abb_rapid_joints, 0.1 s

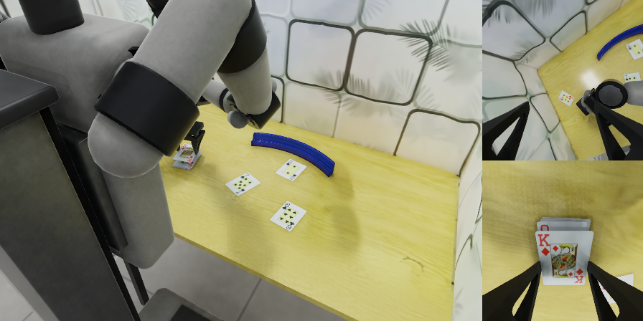R joints -35 -6 -63 -65 -67 -41 -74, 371 154 35, 1 1 -100, -20 98 1, 60. L joints -133 46 -118 -108 114 32 12, 407 154 402, 60 0 -80, -48 -80 -35, 89. Camera -262 -383 644, 68 37 -63, 48 -88 0
T_ROB_R: MoveAbsJ [-34.8,-6.5,-63.5,-65.2,-67.4,-41.2,-73.8], vmax, fine, tool0;
T_ROB_R: g_MoveTo 60.2;
T_ROB_L: MoveAbsJ [-133.5,45.6,-118.3,-108.2,113.6,31.7,12.4], vmax, fine, tool0;
T_ROB_L: g_MoveTo 89.3;

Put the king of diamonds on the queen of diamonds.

T_ROB_R: MoveAbsJ [-34.0,-6.5,-63.3,-64.3,-67.7,-40.9,-73.3], vmax, fine, tool0;
T_ROB_R: g_MoveTo 53.4;
T_ROB_L: MoveAbsJ [-133.4,45.6,-118.4,-108.7,113.8,31.4,12.9], vmax, fine, tool0;
